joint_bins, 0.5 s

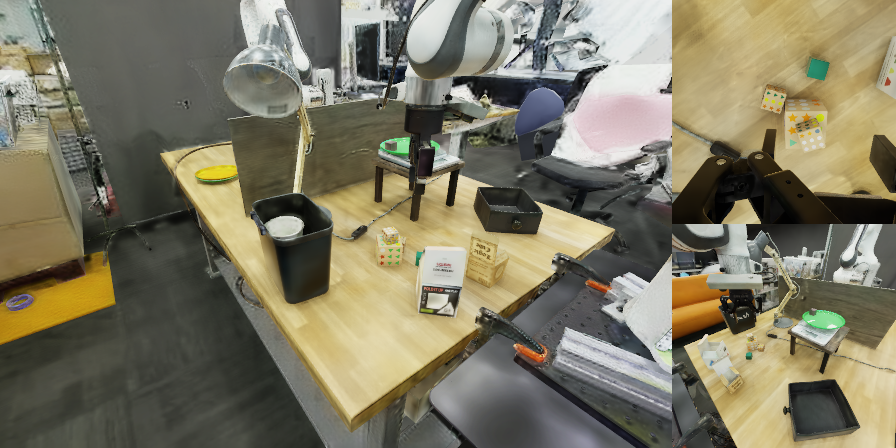R joints 11 6 -7 -143 7 147 -53, 462 35 194, -4 4 -100, -77 64 6, 71. Camera 28 568 479, 70 -51 -50, -59 -80 -2

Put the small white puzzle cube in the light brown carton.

134 152 136 132 121 151 108 205
